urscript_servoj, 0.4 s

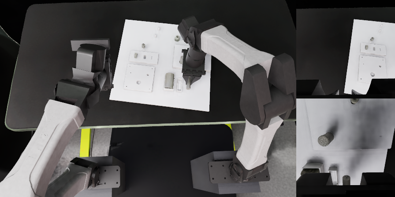R joints 21 117 88 -60 1 30, 321 -109 51, 3 -1 -100, -16 -99 1, 12. L joints -17 66 53 -34 -12 -11, 295 188 160, 70 1 -71, -1 -100 -2, 25. Camera -8 54 786, 35 -1 -94, -4 -100 0
servoj([0.3626, 2.0334, 1.5388, -1.0502, 0.0203, 0.5267]) # right
rq_move(215) # right
servoj([-0.3024, 1.1537, 0.9265, -0.5870, -0.2143, -0.1991]) # left
rq_move(169) # left

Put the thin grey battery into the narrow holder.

servoj([0.4134, 2.0814, 1.6030, -1.0713, 0.0027, 0.5869]) # right
rq_move(255) # right
rq_move(168) # left
